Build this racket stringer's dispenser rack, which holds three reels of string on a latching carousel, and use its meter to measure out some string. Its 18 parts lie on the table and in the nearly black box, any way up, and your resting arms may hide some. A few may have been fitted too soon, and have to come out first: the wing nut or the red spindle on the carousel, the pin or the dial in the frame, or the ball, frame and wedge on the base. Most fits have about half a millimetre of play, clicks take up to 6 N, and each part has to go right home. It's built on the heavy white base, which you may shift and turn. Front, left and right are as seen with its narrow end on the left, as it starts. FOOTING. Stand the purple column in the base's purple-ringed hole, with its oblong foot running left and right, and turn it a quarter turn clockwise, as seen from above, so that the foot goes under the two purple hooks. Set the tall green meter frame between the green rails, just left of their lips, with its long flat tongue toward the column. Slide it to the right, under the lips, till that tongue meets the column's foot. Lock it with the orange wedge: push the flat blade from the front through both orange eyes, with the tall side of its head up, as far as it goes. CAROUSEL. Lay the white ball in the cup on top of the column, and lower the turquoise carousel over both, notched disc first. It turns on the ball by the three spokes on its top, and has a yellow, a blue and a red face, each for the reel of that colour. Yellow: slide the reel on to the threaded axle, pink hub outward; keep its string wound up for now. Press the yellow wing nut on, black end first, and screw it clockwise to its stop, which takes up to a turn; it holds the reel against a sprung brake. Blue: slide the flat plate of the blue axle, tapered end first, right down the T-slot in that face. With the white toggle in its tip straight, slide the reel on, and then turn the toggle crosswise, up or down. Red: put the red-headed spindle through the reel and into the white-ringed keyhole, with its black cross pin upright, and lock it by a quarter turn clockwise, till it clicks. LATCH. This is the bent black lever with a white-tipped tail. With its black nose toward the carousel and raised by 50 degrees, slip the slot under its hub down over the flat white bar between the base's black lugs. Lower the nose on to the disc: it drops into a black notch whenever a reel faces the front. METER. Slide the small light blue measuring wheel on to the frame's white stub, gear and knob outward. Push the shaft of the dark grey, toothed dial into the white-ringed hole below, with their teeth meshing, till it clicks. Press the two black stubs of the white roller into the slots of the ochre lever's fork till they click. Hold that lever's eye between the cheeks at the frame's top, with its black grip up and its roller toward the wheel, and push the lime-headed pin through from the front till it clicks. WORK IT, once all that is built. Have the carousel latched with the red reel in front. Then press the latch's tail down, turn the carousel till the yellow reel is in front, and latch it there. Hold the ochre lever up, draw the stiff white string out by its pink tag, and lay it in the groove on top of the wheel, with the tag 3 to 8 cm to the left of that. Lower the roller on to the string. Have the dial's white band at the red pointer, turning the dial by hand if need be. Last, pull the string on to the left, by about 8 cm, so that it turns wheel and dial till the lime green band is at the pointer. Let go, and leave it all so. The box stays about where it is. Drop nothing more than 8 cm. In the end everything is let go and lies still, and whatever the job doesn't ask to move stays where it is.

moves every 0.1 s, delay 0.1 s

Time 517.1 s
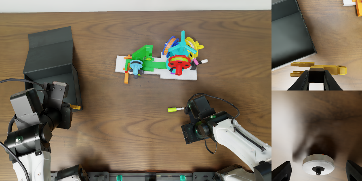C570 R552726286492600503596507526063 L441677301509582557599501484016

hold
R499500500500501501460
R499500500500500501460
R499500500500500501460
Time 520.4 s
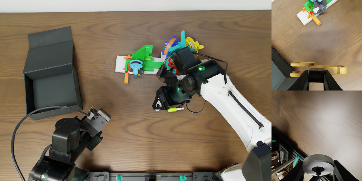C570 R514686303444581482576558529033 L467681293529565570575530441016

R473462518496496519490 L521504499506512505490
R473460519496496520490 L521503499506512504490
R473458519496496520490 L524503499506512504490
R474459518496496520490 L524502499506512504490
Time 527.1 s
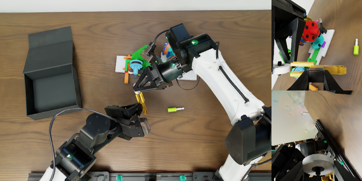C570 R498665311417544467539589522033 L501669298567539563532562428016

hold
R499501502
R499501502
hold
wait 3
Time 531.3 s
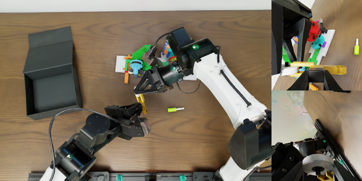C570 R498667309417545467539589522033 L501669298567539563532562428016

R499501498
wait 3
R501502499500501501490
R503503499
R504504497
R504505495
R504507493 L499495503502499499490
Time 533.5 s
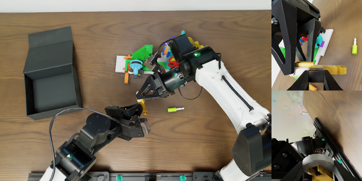C570 R500670306416544468539590521033 L501670298568540562531561427016

R500497504 L499519495497501503490
R500497504 L499514497497500503490
R500497504 L500510497498500502490
R500497504 L500507498
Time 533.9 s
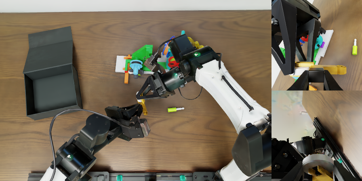C570 R500670305416544468540589521033 L501670298568539562531561428016

R500497504 L500504499499500501490
R500497504 L500501500
R500497504 L500498500500500500490
R500498504 L501497500
R500499503
R500500502
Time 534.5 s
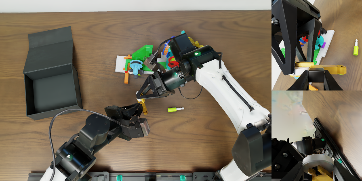C570 R500669306416545468539589522033 L501669298568538563532562428016

R500501502 L501500498
L501501498
L501500499
hold
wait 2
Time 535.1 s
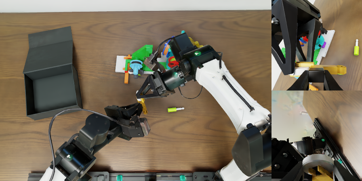C570 R499669306416544468539589522033 L501669298568538563532562428016

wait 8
R502500503500501500490
R504499505501502500490
R503499506
R503499504501501500514
R502498504501501500514
R502499504501501500512
R502498505 L500503499
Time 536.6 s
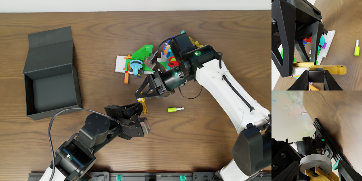C570 R500669306416544468539589522045 L501668298568538563532562428016

R502498504 L500504499
R502498504 L500504499
R500499500 L500504499
R498500496500499500500 L500504499
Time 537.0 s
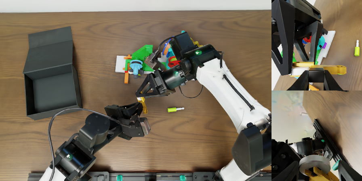C570 R500669307416544469539589522046 L501668298568538563532562428016

R497501494 L500504499
R497500494 L500504499
R498501495 L500504499
R498501496 L500504499
R498501496 L499504499
R498500496 L499504500
R498501496 L499504500
R498501495 L499503500
R499501495
R500501495
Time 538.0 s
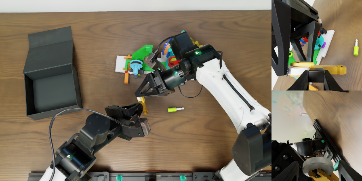C570 R499669307416545469539589523046 L501669298568538563532562428016

R501499497
R501498498
R501498499
R501498499
R500498499
R500498499
R500498499
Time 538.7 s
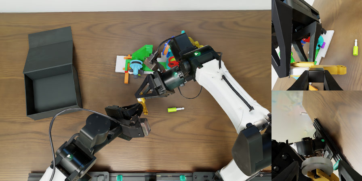C570 R499669306416545468539589522046 L501669298568538562531562428016

hold
hold
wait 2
R512499507498501500500 L492497502499497499490
R524498515497503499500 L485494504497495497490
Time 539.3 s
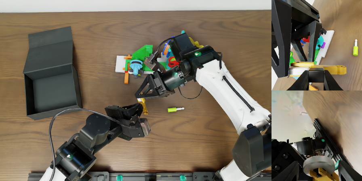C570 R500669305416545468540589521046 L501669298568538563532562428016

R528504520503499495500 L482499506492493498490
R526513523510495492500 L485505508488493498490
R513527511513487488500 L488501510485492497490
R504536502515482486500 L489492513485491495490
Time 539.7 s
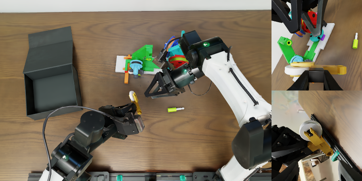C570 R508669307420550466546587519046 L495672299563544563537555425016

R502540500514481484500 L490485519484489493490
R502542498513480482500 L491482523484488491490
R507541500512481481500 L490484526482487490490
R509540502512482481500 L489486527482486490490
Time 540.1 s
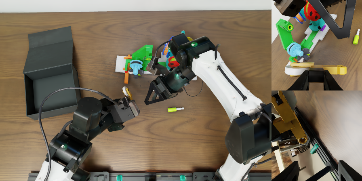C570 R508679304436565459553576538046 L491672305557554562548539422016

R511538503512481482500 L485489526482485489490
R511536504511481482500 L482490524483485488490
R511533505511481483500 L478493522484485487490
R511530505511481484500 L478493520484486486490
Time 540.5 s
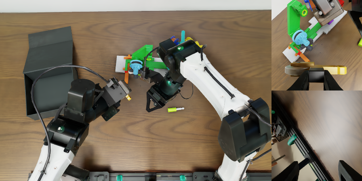C570 R510688302454578457556563554046 L485672312552560560562521425016

R512526506511480484500 L478495519484487486490
R512525507511480485500 L479495520485487486490
R511524508511480485500 L479496522485487486490
R511523509510480485500 L478497523485486487490
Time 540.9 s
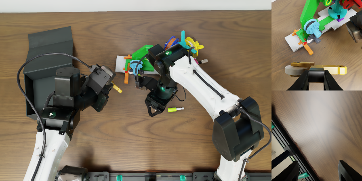C570 R513695300477588459552546572046 L475674319549565558577498436016

R512524511510480484500 L477498525485486487490
R513524512510479484500 L475499527485485487490
R513523514510479483500 L473499528485485487490
R513521515510478483500 L473500528485484487490
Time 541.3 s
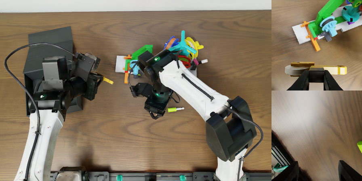C570 R516700300498594465541532585046 L466676326547569554585479452016

R512520517510478483500 L473501527485484487490
R512518518510478483500 L473501527485484487490
R511516520510478483500 L474502526486485487490
R510515520510478483500 L475501525487485488490
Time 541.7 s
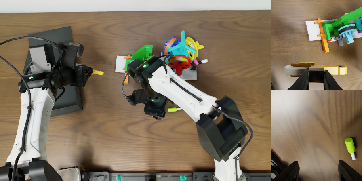C570 R519705301519595475526520594046 L456679334546573551589463473016

R509514521510478483500 L479500521488487489490
R508513522510478483500 L482499519490489491490
R508514522509478483500 L489497513494493493490
R508515523509478483500 L495496508497496495490
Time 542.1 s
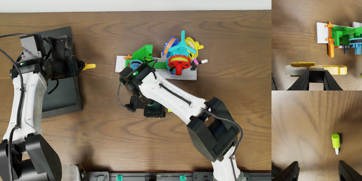C570 R521707303535593487510510599046 L450681340545575548588454489016

R510518519507484486500 L498495504498498496490
R513519514504490489500 L499495504499499497490
R515519509501494491500 L499495504
R513519507500496493500 L498496504
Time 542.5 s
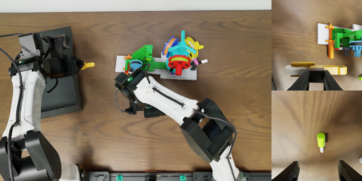C570 R522710308545589503493500600046 L449681341546575547587452493016

R512518506499497494500 L498496503
R511518505499498494500 L499498502
R512518505499498494500
R512518506499499495500
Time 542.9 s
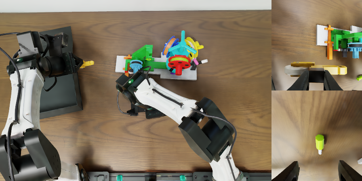C570 R524712308546589505491500600046 L448680342547575548586450493016

R511515505499499495500
R510513505498499495500
R509511505498499495500
R508511505499500495500
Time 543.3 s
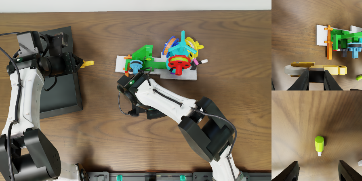C570 R524714309547588505490500599046 L448680342547574547586450493016

R508511505499500495500
R508511504499500495500
R506508504499500497500
R503504503
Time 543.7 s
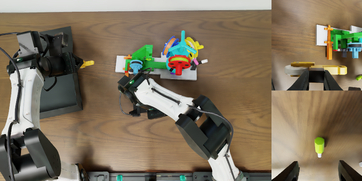C570 R526716309549587504490501599046 L448680342547574547586450493016

R501501502
hold
hold
hold
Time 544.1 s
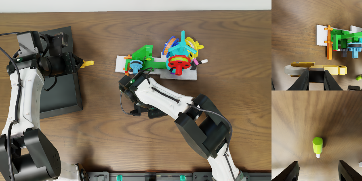C570 R527716310550586504489501599046 L448680342547574547586450493016

R505508501
R510513501
R514515499
R511510498
R508508499
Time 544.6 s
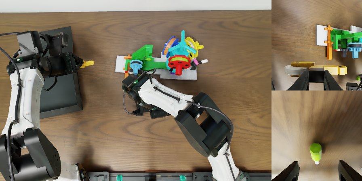C570 R529720310549587504490501599046 L448680342547574547586450493016

R507508499
R507508499
R506505498
R505506498
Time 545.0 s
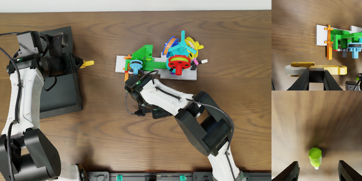C570 R531723311549587505490501599046 L448680342547574547586450493016

R505507498
R506507499
R507507498
R505505498
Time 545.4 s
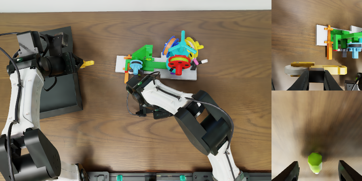C570 R532725311549587505489501599046 L448680342547574547586450493016

R503502498
R502501499
hold
R501500499
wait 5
R501500499501500500460
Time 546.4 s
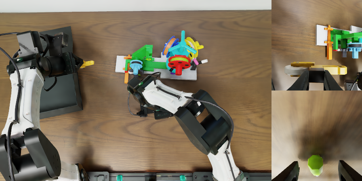C570 R533726311550587504489501599046 L448680342547574547586450493016

R501500499501500500460
R500500500501500500477
R499499500501500501486
R498499500501500501486
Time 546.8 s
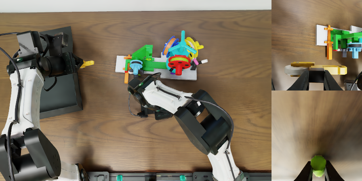C570 R533726310550586504489501599015 L448680342547574547586450493016

R499499500500500501486
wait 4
R496485504502500502490 L507501501
R492471508504500504490 L515502503
R489464512505500505490 L518502504
R489468513505500510490 L530504505498501500490
R493477512504499514490 L539507505
R498484507501498514490 L540507506
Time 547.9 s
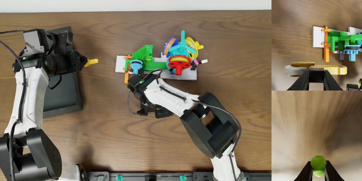C570 R533720312547588506489499599015 L454680344547575547586450493016

R498488503500496514490 L540509506
R494491502500495515490 L540512505496499500490
R490490503502494517490 L543515505496499500490
R489488503503493517490 L544514505496498500490
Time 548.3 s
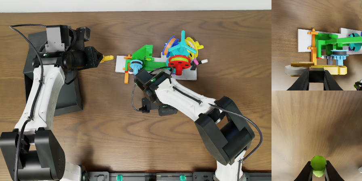C570 R532718313534594509488495599015 L467681347548574546586450491016

R488488503503492517490 L544511506497498500490
R487488502503492517490 L543509506498497500490
R486487503504490519490 L543506505499497500490
R483485504506488521490 L543501504500497500490
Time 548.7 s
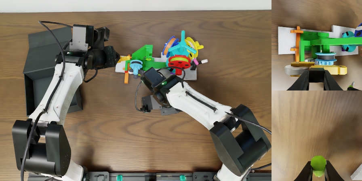C570 R529716314516598515483488598015 L482685349549575543586449491016

R481483505508487521490 L528498503501497500490
R480482505508485520490 L514498504501497501490
R482483505509485519490 L503498504501497501490
R483484506510485518490 L502498504
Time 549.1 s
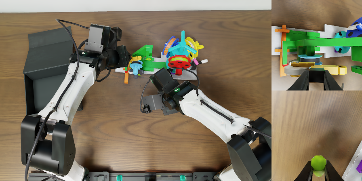C570 R525712317493596527476472593015 L490685349549576543586449493016

R484483506511484516490 L503498502
R484482506511484515490 L503499502
R484481507512484514490 L503499502
R485481508513484513490 L503499501
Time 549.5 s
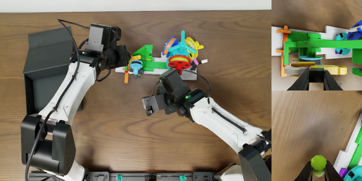C570 R520708320472589537470456584015 L490685349548576544586449494016

R485479507515484513490 L502499501
R485477506516484513490
R485476505517484512490
R485476504517483511490
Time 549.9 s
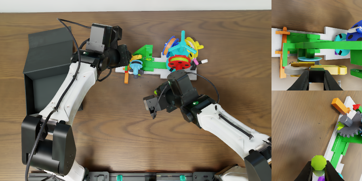C570 R517704323457578545467439572015 L491684350548576545586450494016

R486477503517484510490
R487476502518484509490
R488476501519484508490
R489476500520484508490
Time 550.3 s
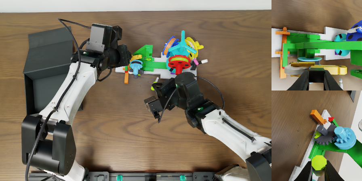C570 R513697326440560553465421550015 L491684350548576545586450493016

R490476498520485507490
R490477496520485506490
R493484496513489504490
R493485496512491503490
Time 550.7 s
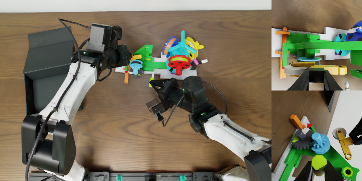C570 R511692327430544556467410529015 L491684350548576545586450493016

R493486497512492503490
R494486498511493502490
R493491498508494501490
R492493499506494501490
